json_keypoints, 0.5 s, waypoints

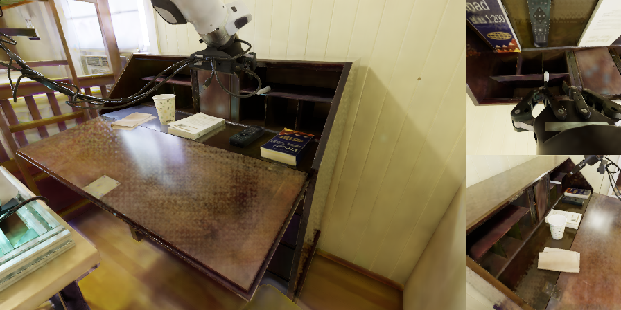R 636 -314 213, 76 -1 -65, 3 100 2, 44. Camera -11 -696 307, 74 49 -46, 55 -83 0
{"arm": {"points": [545.1, -313.2, 291.6, 635.2, -346.1, 212.7, 636.9, -282.5, 213.9]}}

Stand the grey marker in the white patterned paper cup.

{"arm": {"points": [571.9, -332.6, 270.3, 667.7, -365.3, 198.3, 668.1, -301.4, 198.2]}}
